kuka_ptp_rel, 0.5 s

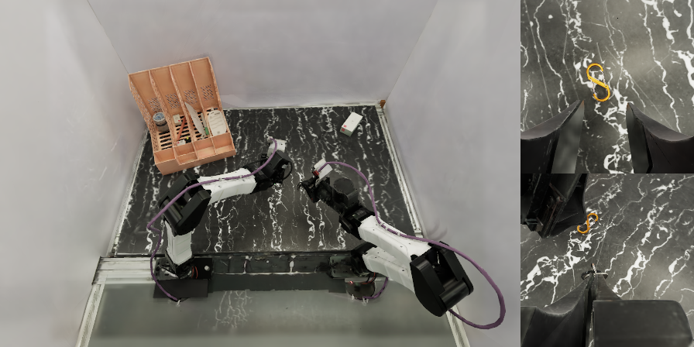R joints 30 56 16 25 -9 -3, 269 -126 129, 76 60 -26, 62 -78 2, 2. L joints -51 109 72 -11 -27 -26, 347 -19 79, 73 -17 -66, -24 -97 -1, 38. Camera -172 7 959, 50 3 -86, -1 -100 -3

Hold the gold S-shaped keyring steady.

R: PTP_REL {A1 -0.15, A2 -0.04, A3 -0.13, A4 0.15, A5 -0.28, A6 -0.28}
R: GRIP(0.0)
L: PTP_REL {A1 -1.55, A2 4.51, A3 4.00, A4 -5.04, A5 -6.22, A6 -9.20}
